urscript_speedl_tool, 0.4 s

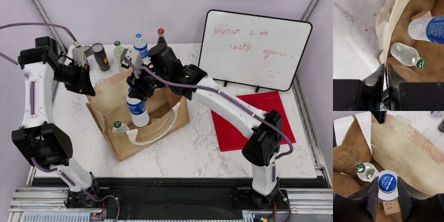R -141 687 462, -86 47 21, 26 5 96, 29. L -296 730 490, 50 81 30, 81 -33 -48, 7. Camera 970, -3 87 48, 100 4 0

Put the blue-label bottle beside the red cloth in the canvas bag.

speedl(in_tool([-0.116, 0.006, 0.059, -0.01, -0.01, 0.01]), a=5) # right
rq_move(255) # right
speedl(in_tool([0.000, 0.000, 0.000, 0.00, 0.00, 0.00]), a=5) # left
rq_move(255) # left
